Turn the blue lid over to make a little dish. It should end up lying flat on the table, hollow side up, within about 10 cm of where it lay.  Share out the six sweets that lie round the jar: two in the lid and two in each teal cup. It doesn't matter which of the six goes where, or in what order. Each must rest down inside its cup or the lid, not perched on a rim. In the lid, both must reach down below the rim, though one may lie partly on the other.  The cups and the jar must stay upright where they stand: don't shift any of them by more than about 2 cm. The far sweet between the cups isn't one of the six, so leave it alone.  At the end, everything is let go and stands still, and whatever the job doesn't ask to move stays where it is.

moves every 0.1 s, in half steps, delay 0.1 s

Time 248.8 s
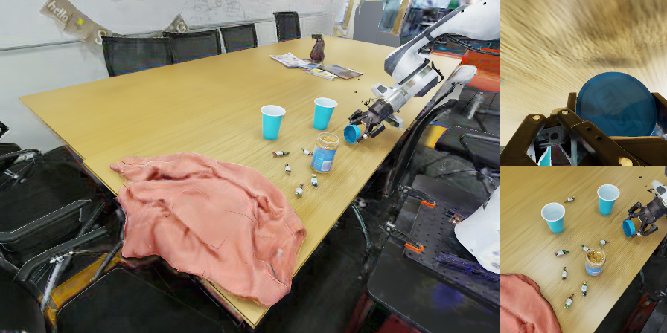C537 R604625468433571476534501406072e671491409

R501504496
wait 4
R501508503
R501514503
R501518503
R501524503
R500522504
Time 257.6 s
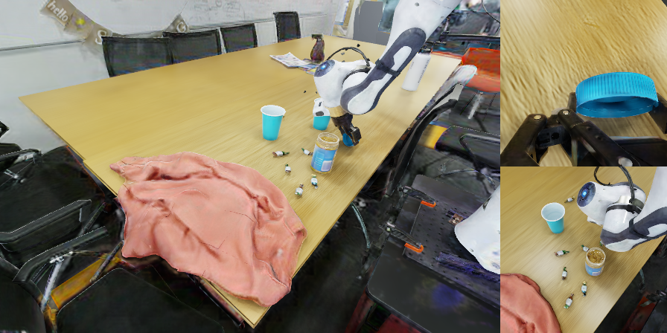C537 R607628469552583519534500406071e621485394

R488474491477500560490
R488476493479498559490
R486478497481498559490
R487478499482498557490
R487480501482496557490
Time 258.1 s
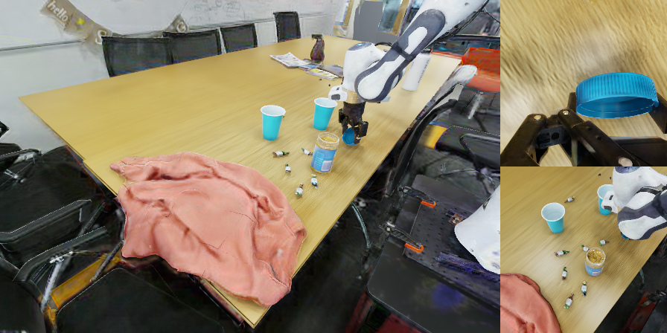C537 R605627467520598505533498406071e635480394

R487482506484496558490
R488484508486496559490
R491486512488498558490
R492490514488498558490
R490496515488498558490
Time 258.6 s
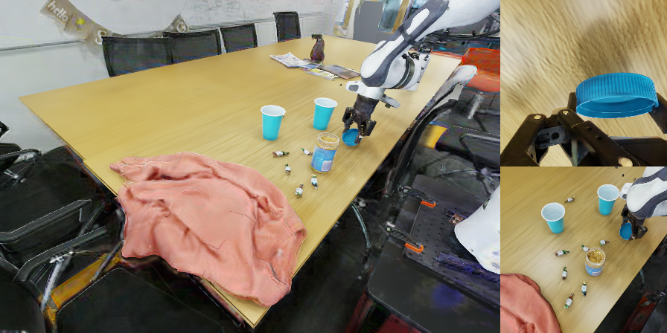C537 R604626465486599492533497406071e646479397

R488502515486498557490
R483504515484498558490
R481504522483498560490
R478504528484498563490
R479504533488500560490
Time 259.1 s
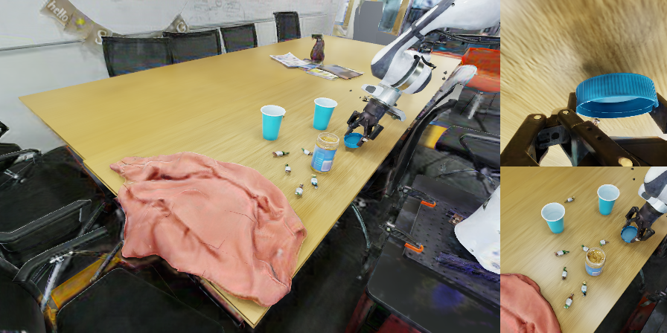C537 R605628463457588481534497406071e658483402

R478504534489500556490
R477504536494500543490
R477504536498500532490
R477498536502502522490
R479490533504502517490
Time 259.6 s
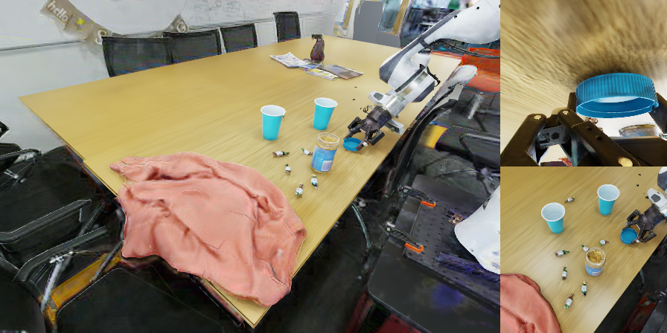C537 R604632463439575474535496406071e668491410

R484484530505502515490
R488482530506500513490
R491482529506502513490
R491482529504502512490
R495486524505502510490
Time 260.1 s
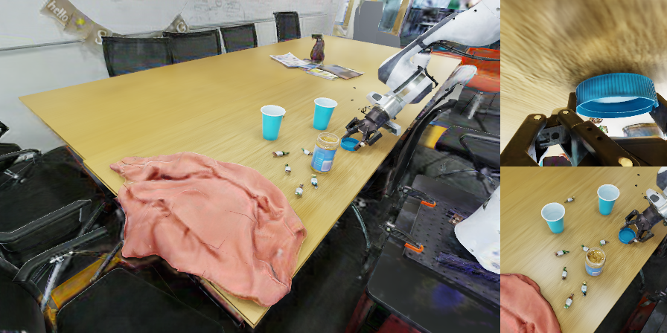C537 R602632464436573475534498406071e669493411

R498490516502500507490
R499496508
hold
R496502499
R497502497
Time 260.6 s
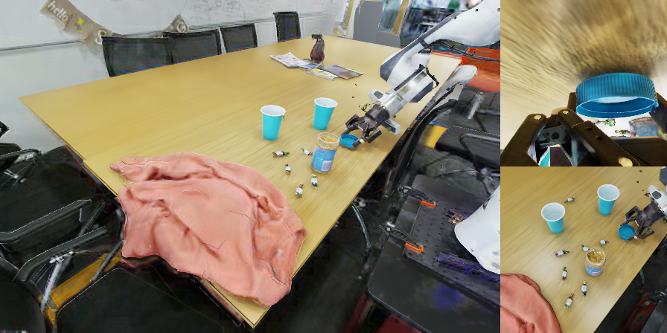C537 R602630467433570476534500406071e670494412

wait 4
R503506499
R503514499
R503518499
R503522499
R504520501
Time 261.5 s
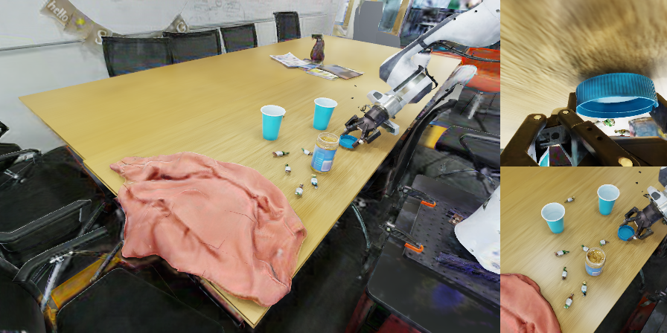C537 R601631467433570475534500406071e671494412

R505516504
R506514507503500497517
R506512507503500497517
R506512507503500497517
R506512507503500497511
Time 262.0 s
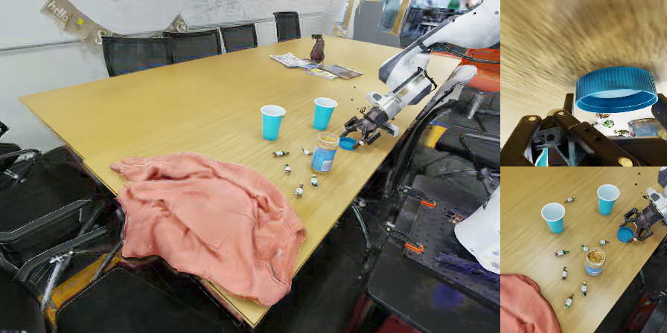C537 R601632466432569475534499406082e671495413

R507510505
R505510504
R504506501
hold
hold
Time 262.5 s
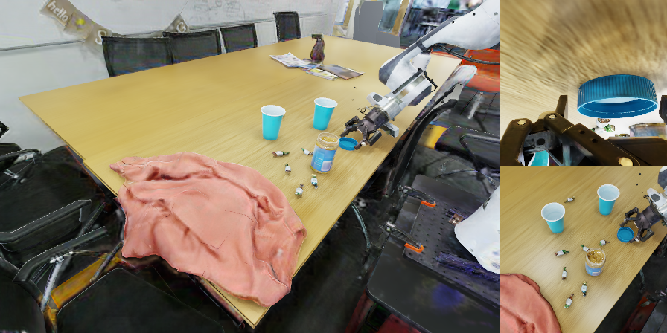C537 R602633467433570476534500406088e671495413

hold
hold
hold
R508480501
R516462504
R512436502502500494500
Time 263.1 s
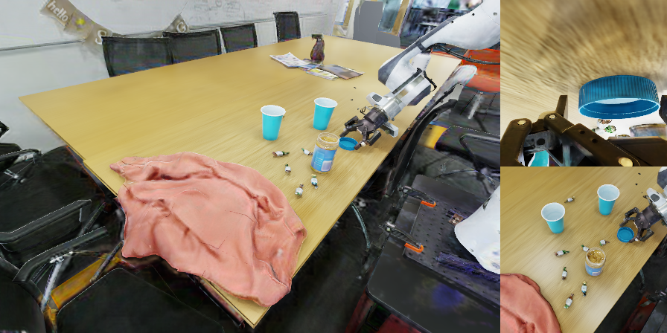C537 R602633468433570476534501406088e670495413

R510410495504498489500
R494400483507496477500
R477400465509494465500
R459414450512490453466
R452428443517490446466
